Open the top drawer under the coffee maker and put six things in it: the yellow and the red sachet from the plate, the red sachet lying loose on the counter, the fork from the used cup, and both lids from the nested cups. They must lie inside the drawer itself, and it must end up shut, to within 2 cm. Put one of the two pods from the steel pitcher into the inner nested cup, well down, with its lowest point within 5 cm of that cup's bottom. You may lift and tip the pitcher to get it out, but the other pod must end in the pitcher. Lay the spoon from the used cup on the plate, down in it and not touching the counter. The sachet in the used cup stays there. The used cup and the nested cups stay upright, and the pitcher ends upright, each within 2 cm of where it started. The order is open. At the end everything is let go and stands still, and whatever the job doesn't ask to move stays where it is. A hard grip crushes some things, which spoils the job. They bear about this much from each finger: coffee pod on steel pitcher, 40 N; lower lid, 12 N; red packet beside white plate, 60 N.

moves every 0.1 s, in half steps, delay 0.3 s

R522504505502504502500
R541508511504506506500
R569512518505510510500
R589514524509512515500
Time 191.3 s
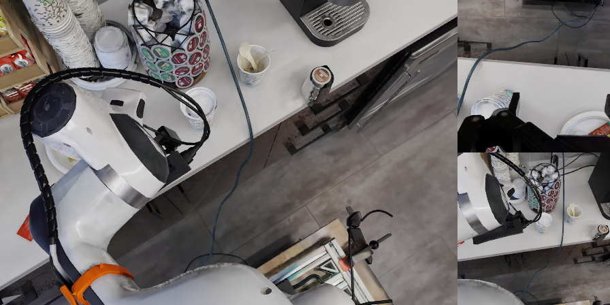C574 R460694291517598503418516445088e526603200

R597512522509512515500
R601514520511510515500
R601514518511510515500
R601516520513510515500
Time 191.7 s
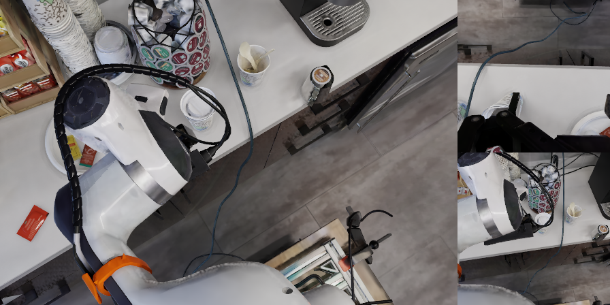C574 R470696295513599503414513451088e529604197

R575510515511506511500
R575512515511506511500
R577514517511506511500
R589518524511508511500
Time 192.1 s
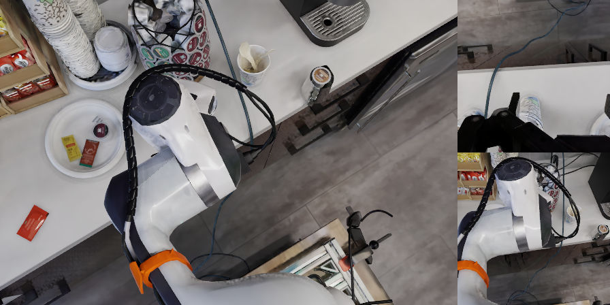C574 R484699298506600506409508458088e533606190

R573514519509506509500
R575514519509506509500
R577516521509506509500
R589520526511508511500
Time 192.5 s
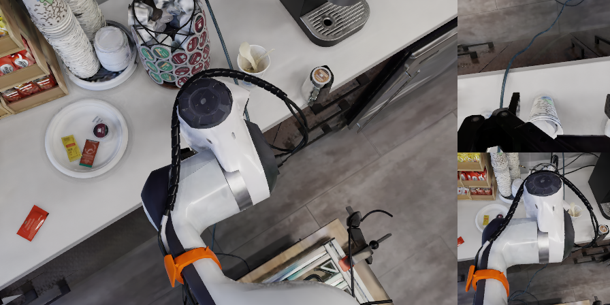C574 R494702301501600509407504464088e535608186

R571516519510506507500
R573518519510506507500
R575520521510506507500
R585524525509508509500
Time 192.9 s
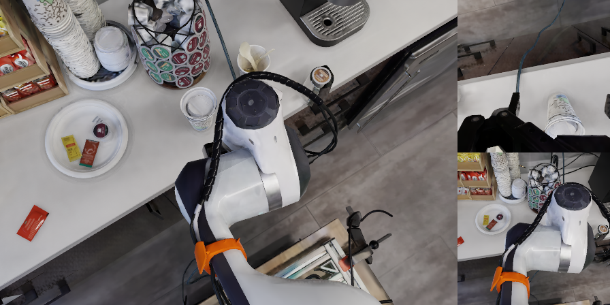C574 R504705304497599512405501469088e536609185

R569518520508506506500
R571522523508506506460
R574526529508506506460
R586534534510508507460
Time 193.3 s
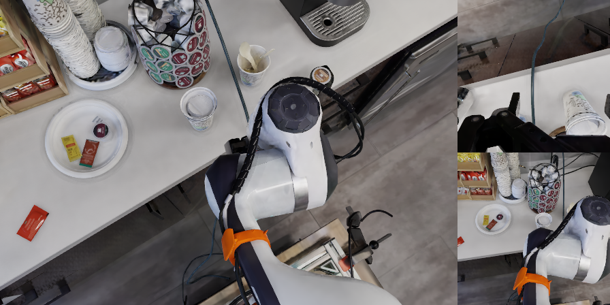C574 R514708307493599515403497474088e536609184

R570528527506506504460
R572530527506506504467
R574532529506508504477
R584536535508510506487
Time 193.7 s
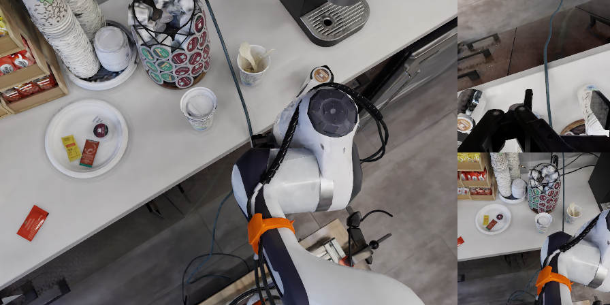C574 R524711311489598519402493480055e537608186

R568528526506506504500
R570530531506506504500
R572530535506508506500
R582534541507510508500
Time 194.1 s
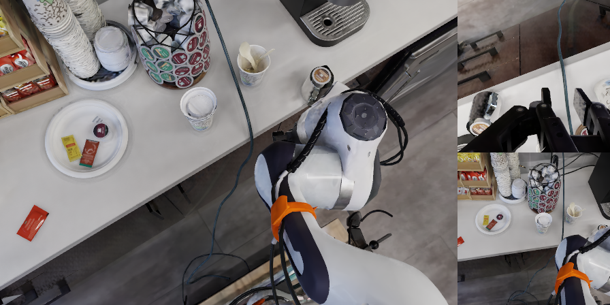C574 R534716314487597522402491485031e537607191

R566526536506506506500
R566528538504506504500
R567532544504508504500
R577538549506510506500
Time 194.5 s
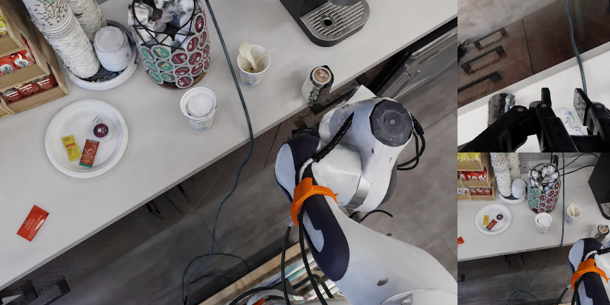C574 R544721317485596525401487490031e538606197

R564530540504506502500
R570534541504506502500
R571534545506508502500
R581540547506508502500
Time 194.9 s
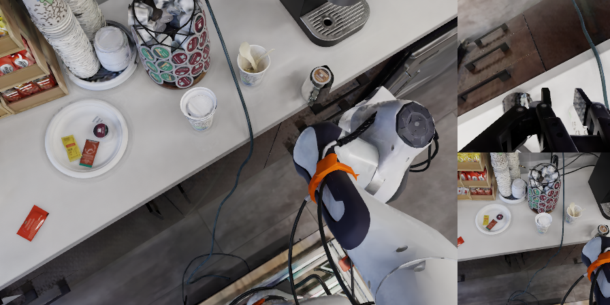C574 R553726321482594528402483495031e540605205

R568530538504506500500
R570530539502506498500
R564528540504506498500
R564528538504506498500
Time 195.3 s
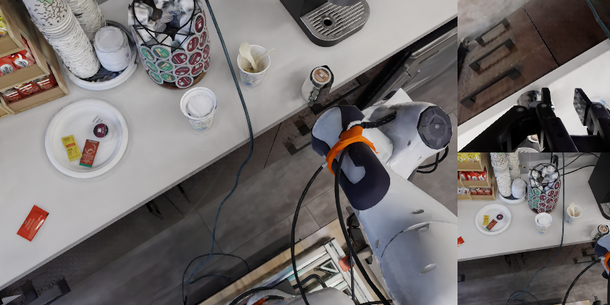C574 R561732325479593531402479499031e540604216

R562524534
R554518530500500494500
R548514527500500494500
R541512525
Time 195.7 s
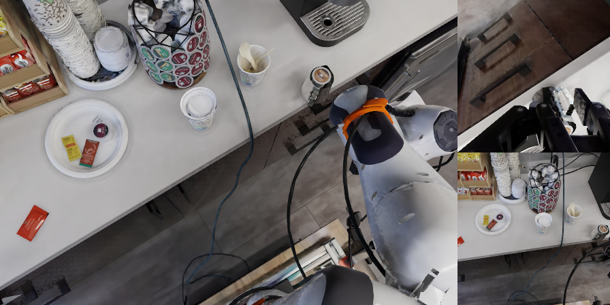C574 R568736329478591535403475504031e535605228

R535510518
R531508516500500498500
R529508518
R527506518
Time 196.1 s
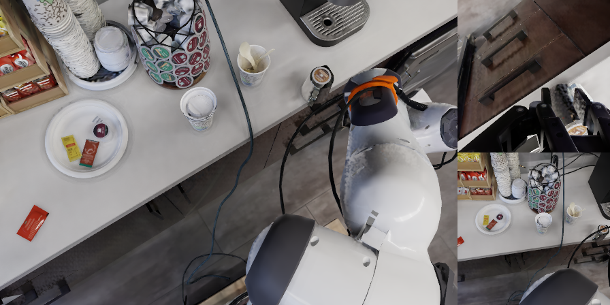C574 R573739331480592534403477505031e526606240

R525504518504500500500
R519502515
R511500513
R507498510
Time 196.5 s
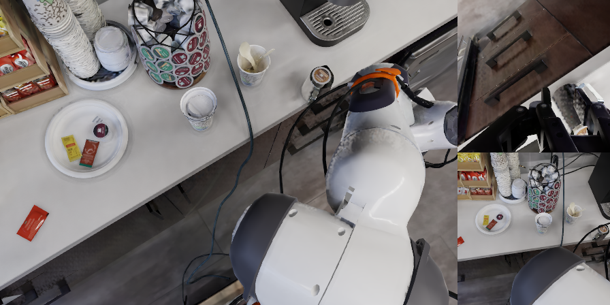C574 R576740332481592534403477507031e522608245

R505496510
R505494510
R505494508
R506496506
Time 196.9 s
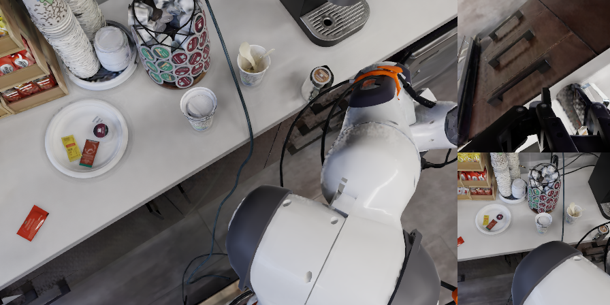C574 R576741333481592535403477507031e522609247

R502498504
hold
hold
hold
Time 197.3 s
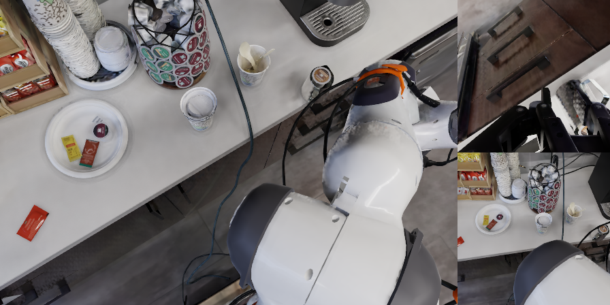C574 R577740334480591536403477506031e522609247

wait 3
R505514508500506506500
R511528517499512510500
R524550530497520514500
R536570538495526518500
R536570536495524514500
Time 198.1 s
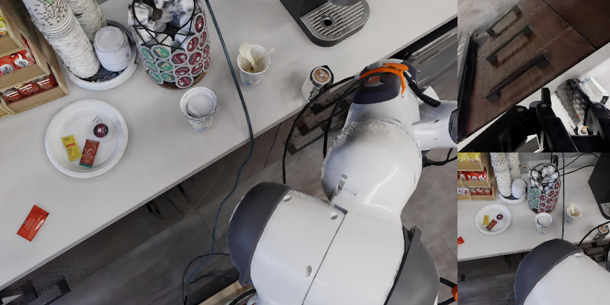C574 R577741335478590537404474508031e521611250

R540578541493526516500
R539580545493528518500
R535572544495528518500
R539574547495532520500
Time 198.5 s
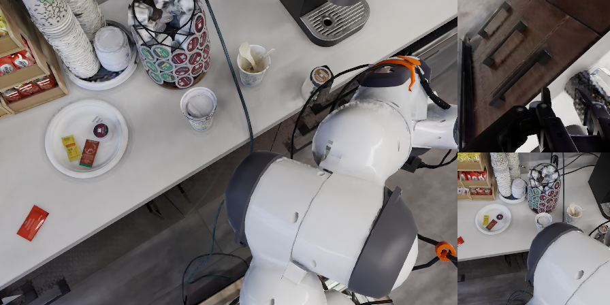C574 R580749340475588540409465520031e521618262

R539576551495536522500
R535568548495534522500
R537572550492534524500
R539574553492536524500
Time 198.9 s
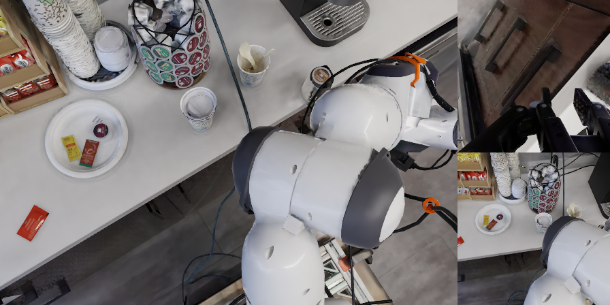C574 R584760346472585544416456532031e524628273

R535566550495532522500
R533572552495534522500
R529574554494534524500
R525572554494532524500
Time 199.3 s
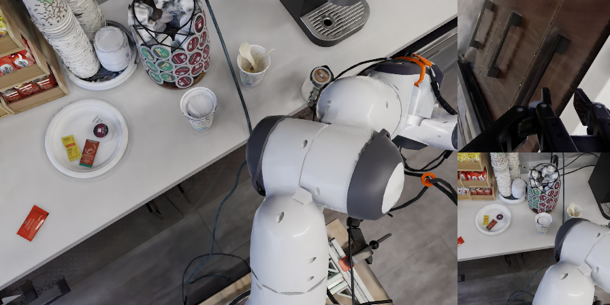C574 R589770353469583547428447545031e529638281

R515574555492530524500
R506578559492530524500
R498580562492530524500
R499560550495524518500
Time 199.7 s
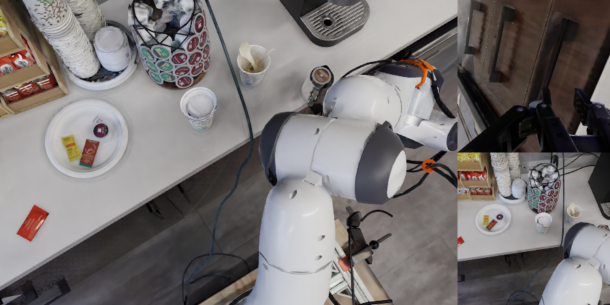C574 R591781359467579551442440555031e534648286

R495558546495518512500
R493550544495514508500
R491546544494512506500
R493544540494510504500
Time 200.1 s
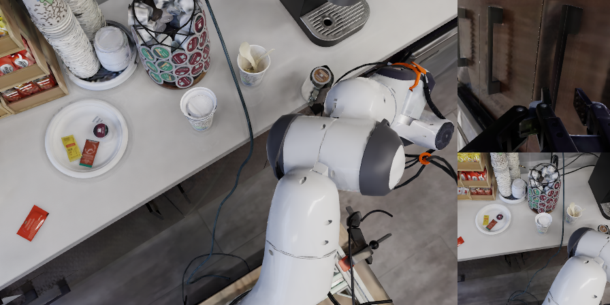C574 R589791366465576554454436561031e538658290

R498540534494510502500
R504528524494508500500
R507522520494508500500
R507518518496506498500
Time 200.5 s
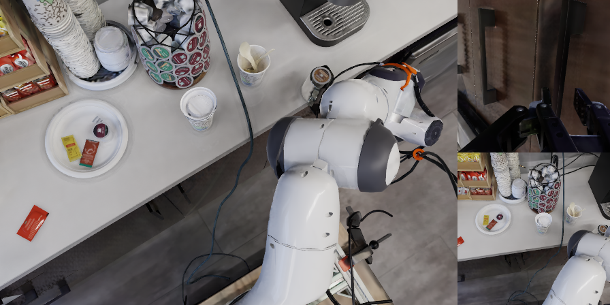C574 R586798371464575555458434562031e538664291

R507516518496506498500
R505516516496506498500
R505516516496506498500
R503518516494506498500
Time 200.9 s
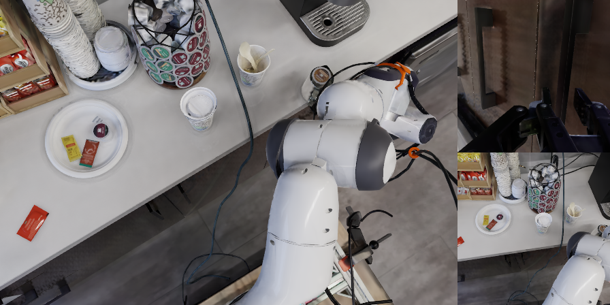C574 R585801374464575555458434563031e539668292

R505516514494506498500
R507512512494508498500
R509506509496508498500
R510502507496506500468
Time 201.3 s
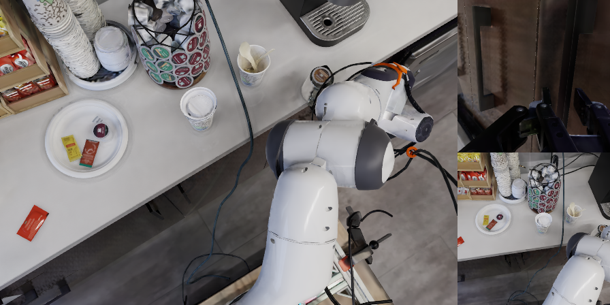C574 R584803375464575555458434563031e539670293

R510500505496506500468
R510500505496506500472
R508502501494504498482
R508504497494504498485
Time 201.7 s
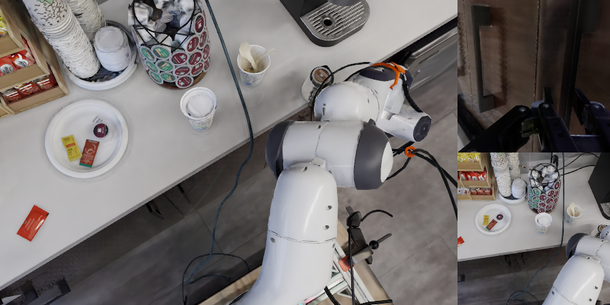C574 R584804376464575555459434563018e539671293

R508504497494504498485
R508504497496504498485
R508504497496502496490
R508504497496502496490
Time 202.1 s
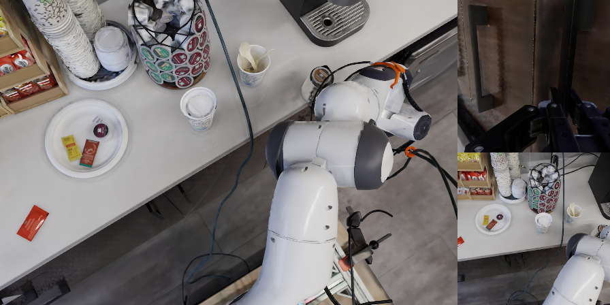C574 R584803377464575555460434563015e539671293

R508504497496502496490
R508504497496502496490
R508504497496502496490
R508504497496502496490
R508504497496502496490
R508504497496502496490
R508504497496502496490
R508504497496502496490
R508504497496502496490
R508504497496502496490
R508504497496502496490
R508504497496502496490
R508504497496502496490
R508504497496502496490
R508504497496502496490
R519504481496502496490
R530504464496502496490
R546504439496502496490
R562504414
R566504404
R575504391
R579504385
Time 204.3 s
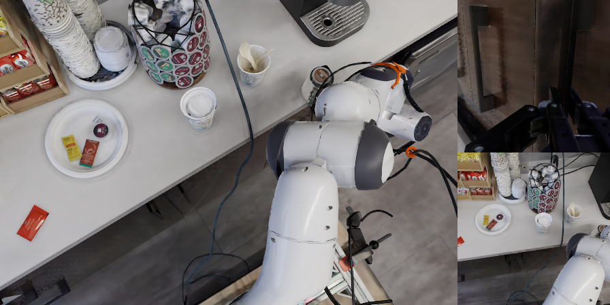C574 R586803374464575555460434564015e540670292

R575504391496500494490
R577504389496500494490
R575504391496500494490
R573502396496500494490
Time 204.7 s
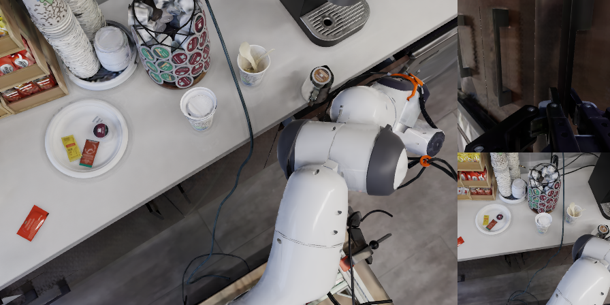C574 R593803363464575555461434564015e545667290

R573502396496500494490
R573502394496500494490
R570502400496500494490
R571502398496500494490
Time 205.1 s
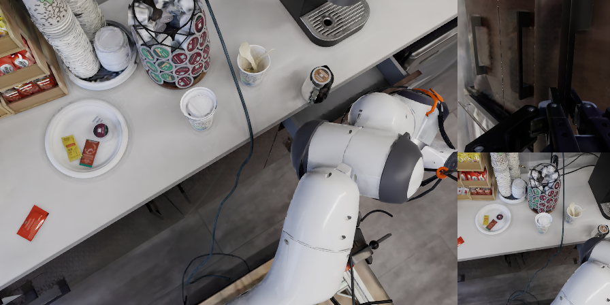C574 R601803350463575555461434564015e550665288

R573502398499500492490
R568502402499500492490
R566502408499500492490
R561502416499500492490
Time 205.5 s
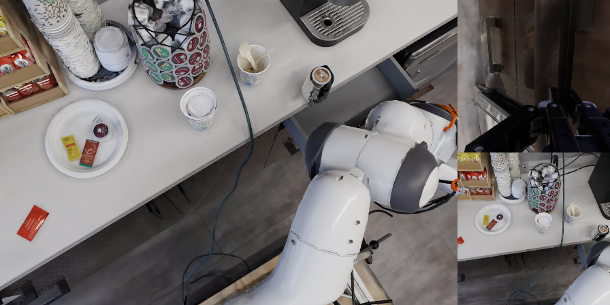C574 R608803338463575555462434565015e555664286

R553502427498500494490
R546502439498500494490
R539502450498498494490
R530502466498498494490
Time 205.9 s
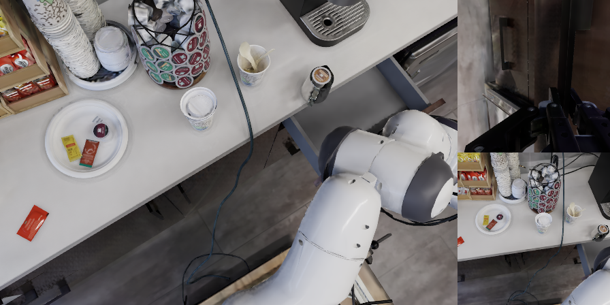C574 R615803327464575555462434565015e560664283

R526502470498498494490
R526502474498498494490
R526502472498498494490
R528502470498498494490
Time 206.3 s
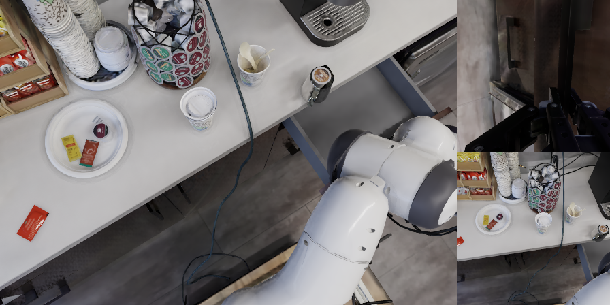C574 R618803322464575555462434565015e563664281

R530502466498498494490
R530502464498498494490
R528502468498498494490
R526502474498498494490
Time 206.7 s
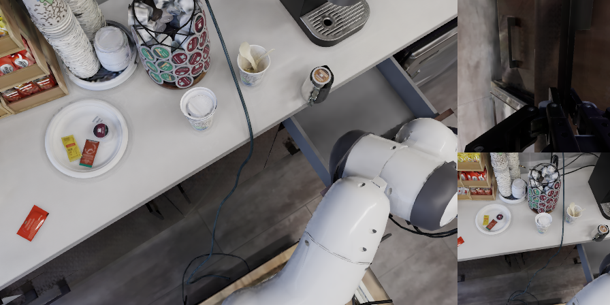C574 R619803321464575555462434565015e564664281

R521502479498498494490
R519502483498498494490
R517502485498498494490
R517502485498498494490
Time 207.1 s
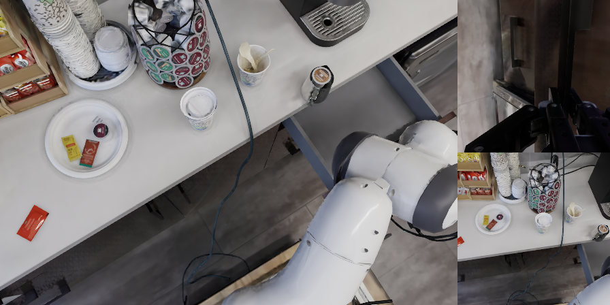C574 R620803319465575555462434565015e565664280

R517502485498498494490
R517502485498498494490
R517502485498498494490
R517502485498498494490
R517502485498498494490
R517502485498498494490
R517502485498498494490
R517502485498498494490
R508502493498498494490
R500502498498498494490
R500502498498498494520
R500502498498498494520
R500502498498498494520
R496500500500498496511
